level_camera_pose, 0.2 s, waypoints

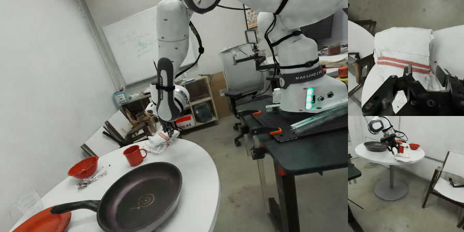R -156 373 872, -18 91 38, 41 42 -81, 50. Camera 445, -10 31 95, 95 30 0
R461593468482591538541542419050

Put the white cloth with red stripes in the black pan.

R458598468480591537543542420050
